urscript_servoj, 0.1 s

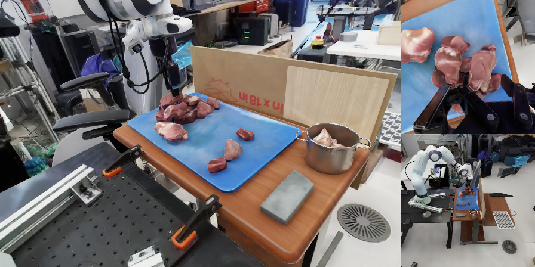R joints 24 28 0 -116 -3 145 47, 553 250 80, 1 0 -100, 35 94 1, 63. Camera 169 -349 358, 52 66 -54, 73 -67 -11
servoj([0.4152, 0.4928, 0.0084, -2.0209, -0.0565, 2.5359, 0.8211])
rq_move(70)

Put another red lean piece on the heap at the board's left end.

servoj([0.3748, 0.3822, 0.0236, -2.0833, -0.0547, 2.4695, 0.6866])
rq_move(69)
